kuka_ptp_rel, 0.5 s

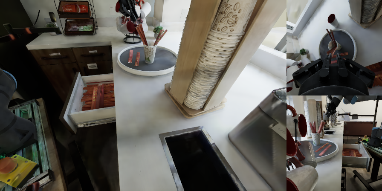R joints -192 -85 94 -132 -83 50, 662 27 302, 56 0 -83, -72 -50 -49, 20. Camera 271 -527 403, 47 56 -68, 78 -63 2

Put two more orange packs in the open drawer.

PTP_REL {A1 -4.91, A2 1.97, A3 0.50, A4 -3.95, A5 7.49, A6 -22.67}
GRIP(19.5)
